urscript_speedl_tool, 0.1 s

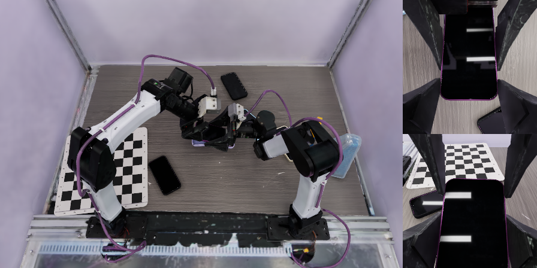R 5 810 466, -100 -6 2, 2 1 100, 75. L -19 779 469, 68 73 -4, -3 -3 -100, 71. Camera 956, -2 87 50, 100 2 0

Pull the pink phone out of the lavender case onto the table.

speedl(in_tool([-0.032, -0.004, -0.068, -0.01, -0.06, 0.02]), a=5) # right
rq_move(157) # right
speedl(in_tool([-0.014, 0.008, -0.083, 0.00, 0.00, 0.00]), a=5) # left
rq_move(98) # left
